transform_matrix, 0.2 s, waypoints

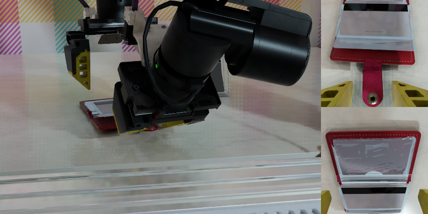R 245 35 49, -9 -2 -100, 24 -97 0, 92. L 124 7 22, 67 19 -71, 26 -96 -1, 40. Camera -373 65 197, 94 -14 -30, -14 -99 0
right matrix: 0.968 0.235 -0.086 0.245 0.234 -0.972 -0.018 0.035 -0.088 -0.002 -0.996 0.049; gripper: 0.092
left matrix: 0.691 0.264 0.673 0.124 0.181 -0.964 0.193 0.007 0.700 -0.011 -0.714 0.022; gripper: 0.040

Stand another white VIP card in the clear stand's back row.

right matrix: 0.969 0.227 -0.097 0.244 0.225 -0.974 -0.029 0.034 -0.102 0.006 -0.995 0.042; gripper: 0.093
left matrix: 0.689 0.260 0.676 0.131 0.181 -0.965 0.187 0.007 0.702 -0.006 -0.712 0.012
